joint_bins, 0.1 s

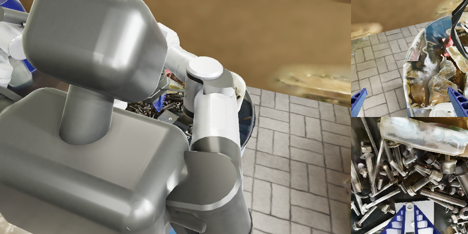R joints -98 -7 70 -46 -82 89 -100, 408 60 33, 0 0 -100, 94 -34 0, 12. L joints -13 46 29 -131 59 87 82, 438 317 201, 78 -22 -58, -25 -97 3, 103. Camera -172 -220 773, 59 22 -78, 35 -94 0

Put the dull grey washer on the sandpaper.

128 128 128 128 128 128 128 0 128 128 128 128 128 128 128 255
